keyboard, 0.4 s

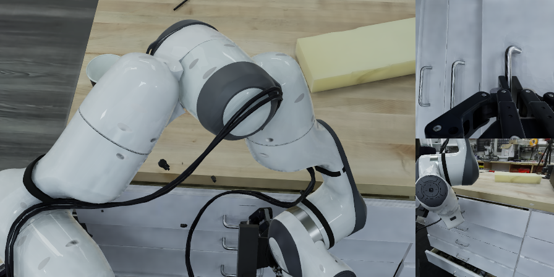R 83 1238 729, -41 60 68, 5 -73 68, 9. Camera 1298, 0 79 62, 100 0 0

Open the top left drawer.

> a3 r1 s43 x9
